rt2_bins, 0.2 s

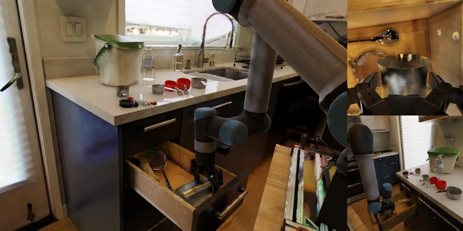R 413 36 -263, -17 3 -98, -97 16 17, 85. Camera 43 643 280, 64 -69 -35, -71 -70 7

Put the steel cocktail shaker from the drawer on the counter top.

0 127 128 128 128 129 128 12
